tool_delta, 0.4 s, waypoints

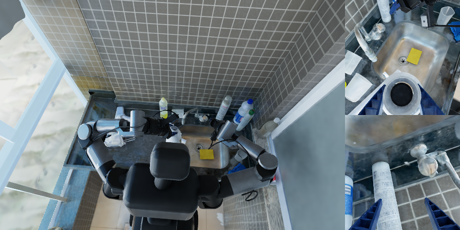R 317 1111 626, 4 75 66, -93 -21 29, 61. L 22 959 478, 66 70 28, 40 0 -92, 42. Camera 1468, 1 86 52, 100 -1 0

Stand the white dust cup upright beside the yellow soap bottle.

R500500500500500500501 L498474452506501496489
